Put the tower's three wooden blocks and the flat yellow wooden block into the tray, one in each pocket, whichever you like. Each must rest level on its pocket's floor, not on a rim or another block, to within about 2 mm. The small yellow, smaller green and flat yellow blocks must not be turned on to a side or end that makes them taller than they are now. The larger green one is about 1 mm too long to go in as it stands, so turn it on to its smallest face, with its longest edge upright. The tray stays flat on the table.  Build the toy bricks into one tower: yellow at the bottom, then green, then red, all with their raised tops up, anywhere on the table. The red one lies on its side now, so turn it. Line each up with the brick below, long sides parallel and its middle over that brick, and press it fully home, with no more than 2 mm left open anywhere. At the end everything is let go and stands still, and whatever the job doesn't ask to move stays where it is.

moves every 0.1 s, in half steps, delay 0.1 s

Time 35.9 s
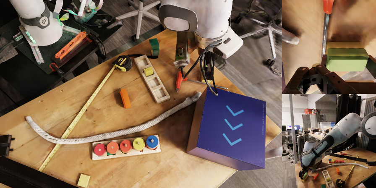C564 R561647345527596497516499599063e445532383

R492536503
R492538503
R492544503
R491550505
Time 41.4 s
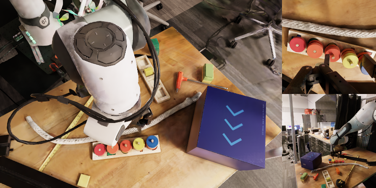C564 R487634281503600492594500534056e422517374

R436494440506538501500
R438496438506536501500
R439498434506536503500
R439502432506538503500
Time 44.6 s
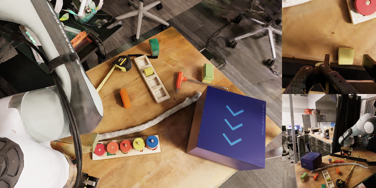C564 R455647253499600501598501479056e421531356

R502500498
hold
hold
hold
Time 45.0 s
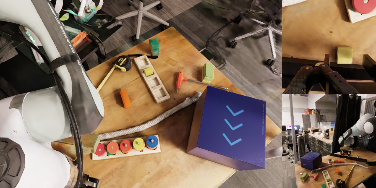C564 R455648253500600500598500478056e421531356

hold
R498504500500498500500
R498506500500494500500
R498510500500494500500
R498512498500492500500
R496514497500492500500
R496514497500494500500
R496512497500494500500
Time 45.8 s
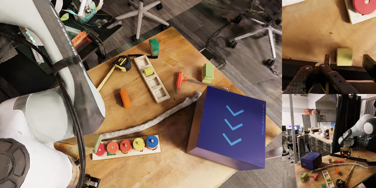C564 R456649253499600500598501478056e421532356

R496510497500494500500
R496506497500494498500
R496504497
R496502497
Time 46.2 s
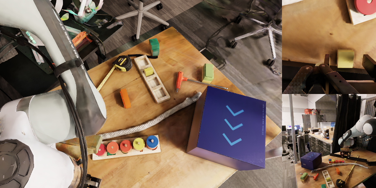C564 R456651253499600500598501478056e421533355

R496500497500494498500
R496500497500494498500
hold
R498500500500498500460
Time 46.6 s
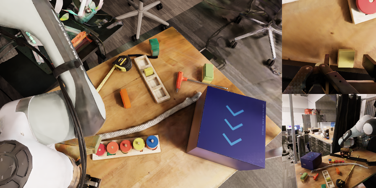C564 R455651253499600500598501480056e421533355

R500500500500498500460
R502500500500500500460
R502498500500500500460
R500500500500500500465
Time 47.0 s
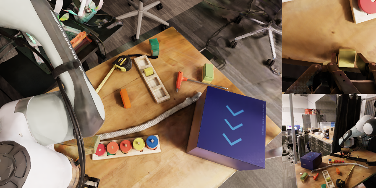C564 R455651252500600500598500481035e421533355

R500500500500500500474
R500500502500500500475
R500500502500500500475
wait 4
R502478502
R501458504
R513436518500508500490
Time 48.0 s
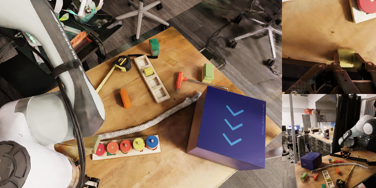C564 R455651252500600500598500481026e421533355

R521422535502514500490
R534424560504522503490
R539432579506526503490
R541448593505530505490
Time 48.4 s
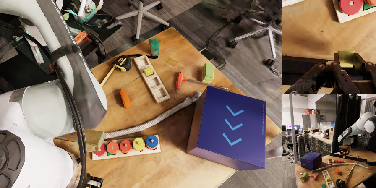C564 R461642253502600498597497476026e421529358

R538458599505530507490
R533468602503532507490
R530470599503532508490
R528472597501530508490
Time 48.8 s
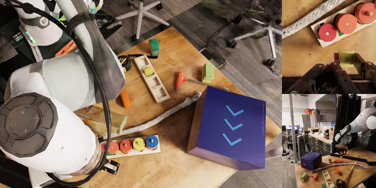C564 R471637264503600499593497463026e423524365

R527474593501530508490
R527474591499530508490
R528474587499532508490
R530474585497532506490
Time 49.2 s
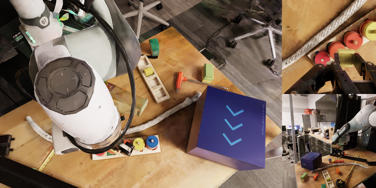C564 R480635276502600501587498451026e424520371

R530474585497530506490
R530476583497530506490
R530476583497530506490
R530476581497530506490
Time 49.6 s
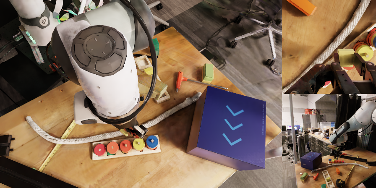C564 R487633286502600501581499441026e425518376

R530476581497530508490
R529476579495532507490
R528476581497532508490
R528476581497532506490
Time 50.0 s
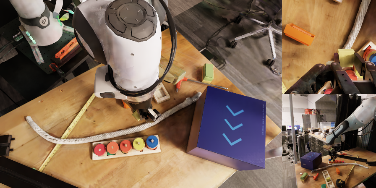C564 R498631299501600501571499430026e426516382

R528476581497530506490
R527480579497530506490
R527482579497530508490
R527494579499530508490
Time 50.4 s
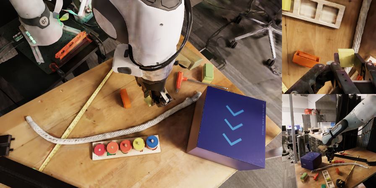C564 R506629308502600500562499422026e426515386

R527504579499532508490
R520524570499530508490
R514538557499528508490
R503536535497522508490
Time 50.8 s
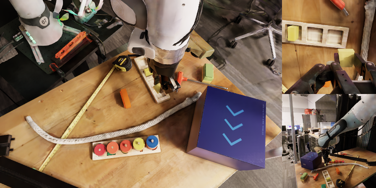C564 R514631321501600501550500413026e429515389

R496542516497520506490
R493544505495518503490
R492538501495516503490
R493536503497514504490
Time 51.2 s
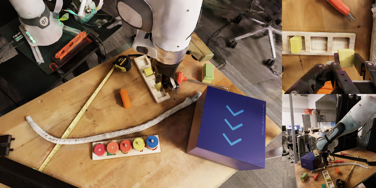C564 R515636324499600501543501410026e431516390

R495530505498510502490
R497526506498508502490
R497522506498508502490
R497522508498506500490
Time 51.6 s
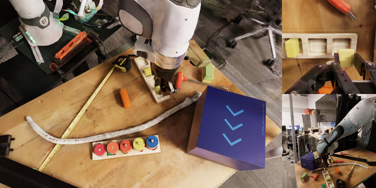C564 R514641323498600500540500409026e433518389

R497518508500506500490
R497516508500506500490
R497514508500506500490
R497512506500506500490
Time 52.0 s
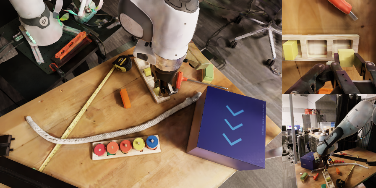C564 R514643323498600499540500408026e434519389

R497510508
R497508508
R497506508
R497504508
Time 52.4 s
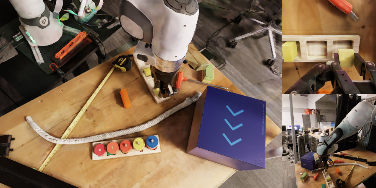C564 R514644323498600499540500408026e435519389

R497502506
R497502506
R499500506
R499500504
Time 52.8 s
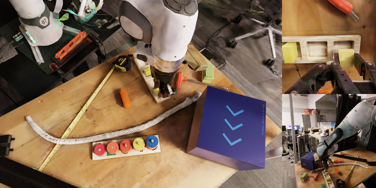C564 R514645324498600499539500408026e435519389

R499498504
hold
hold
hold
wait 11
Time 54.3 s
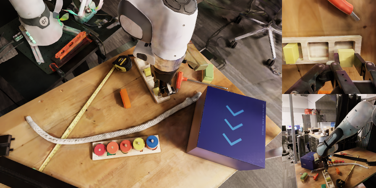C564 R514645324498600499538500407026e435519389

hold
R504504501500496500490
R508508501500494502490
R508508501500494502490
R508512499500492502490
R508516497500492502490
R507518495500492502490
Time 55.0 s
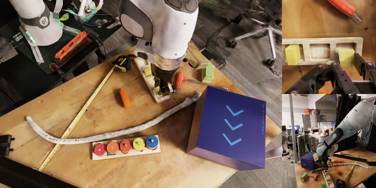C564 R514645325498600499538500408026e435519390

R507522495500494502490
R507524493500494502490
R507524493
R509522493
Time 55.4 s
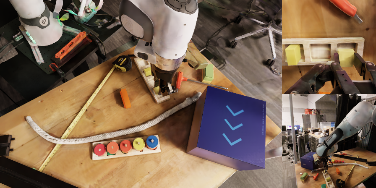C564 R514646325498600499539500408026e435519390

R509522493
R509520493
R509520493
R509518493
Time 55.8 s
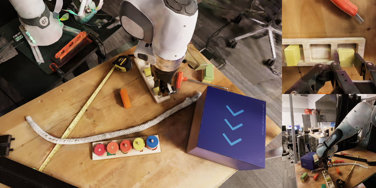C564 R514646325497600499539500408026e435520390

R511518494
R511516494
R511516494
R509514493
R509510491
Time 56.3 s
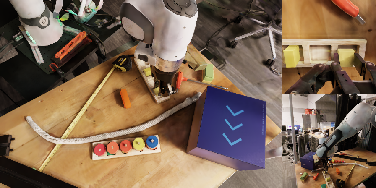C564 R514648326497600499540500409026e436520389

R507506491
R505502493
R503498494
hold
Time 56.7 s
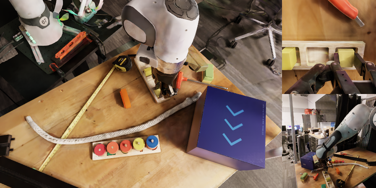C564 R515649325497600499541500409026e437521389

hold
hold
R499498504
R497498504
R497498504
R498498502
R498498502
R498498502
R498498502
R498498502
R498498502
R498498502
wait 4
R498498500500500500524
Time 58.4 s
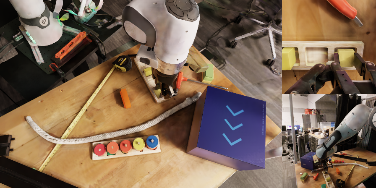C564 R515649324497600499541500409026e437522388

R498498500498500500524
R498496500498500500524
R498496500498500500516
R498474500498500500508
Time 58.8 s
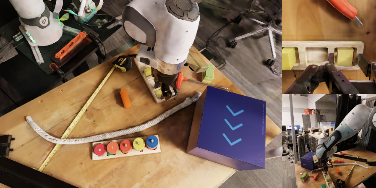C564 R516649324497600499541500409046e437521389

R498452502
R486430500504502486500
R474414498510504475500
R446420496517504464532
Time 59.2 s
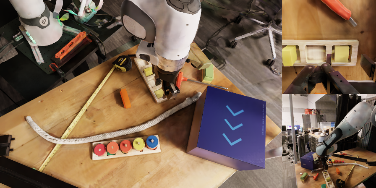C564 R516645324499600499541500409050e435520389

R422432495519504456532
R406452492517504452529
R398466493515506452521
R395480497513506451512
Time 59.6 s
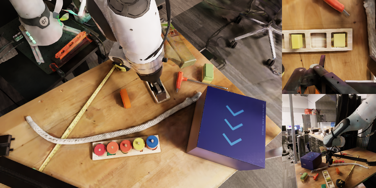C564 R508633321522597511538502407073e421511388

R397486497513506451500
R398494495511506453500
R396498491511508455500
R400504495511506455500
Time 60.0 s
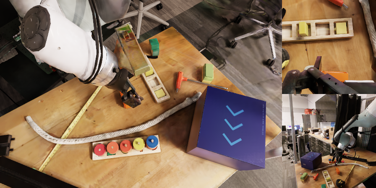C564 R494630318547586519535502406081e410506387

R408508496512506459500
R429508500508504471500
R451522503508504475500
R469532507507504477500
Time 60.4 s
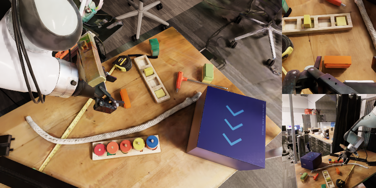C564 R482631316565573522532500405081e404506385

R478538509507504483500
R485548506505502491500
R492548503503502494500
R496546501
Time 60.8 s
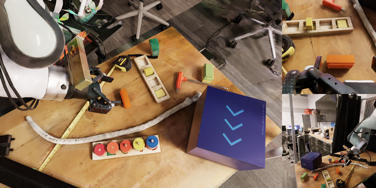C564 R480632317572565523531499405081e404506382

R494538501
R494536499
R496536499
R498534500
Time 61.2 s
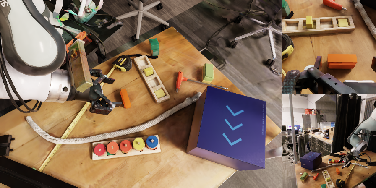C564 R481635318574563523531499405081e406508380

R498534498
R498534498
R497534495
R497532493
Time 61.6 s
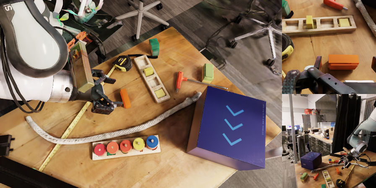C564 R482637318574563524531499405081e407508380

R495530493
R495528493
R493526493
R493524493
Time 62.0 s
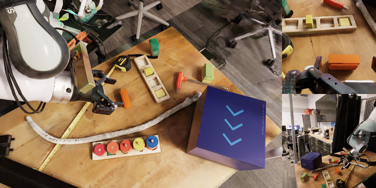C564 R482638318574563524531499405081e407509379

R493524493
R493522493
R495518493
R495512493
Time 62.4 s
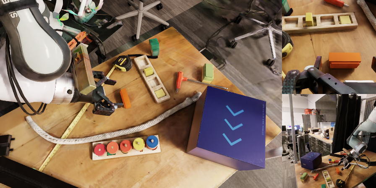C564 R482639318574563524531500405081e408509378

R497504495
hold
hold
hold
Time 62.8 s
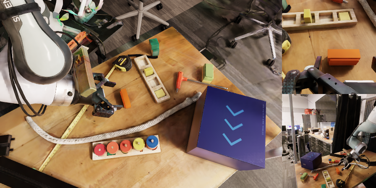C564 R481641317573564523531500405081e409510377

R500496502
R500496502
R500496502
R500496502
R500496502
R500496502
R500496502
R500496502
R498496502
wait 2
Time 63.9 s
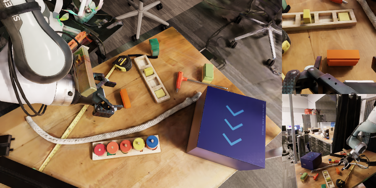C564 R481641317573565523531500405081e409510378

hold
R497500504
R497500504
R501508504
R503516505
R509526505
R512534504
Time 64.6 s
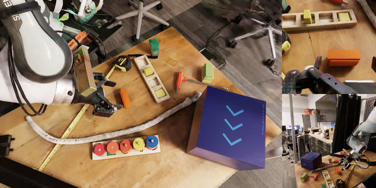C564 R481641318573564523530500405081e409510378

R510534501
R510538499
R510536498
R511536496
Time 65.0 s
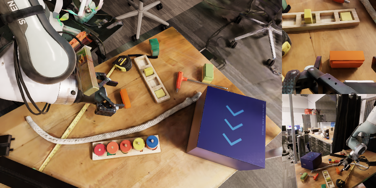C564 R483643319573564523530500405081e410510377

R509532493
R511532492
R514532490
R512528490
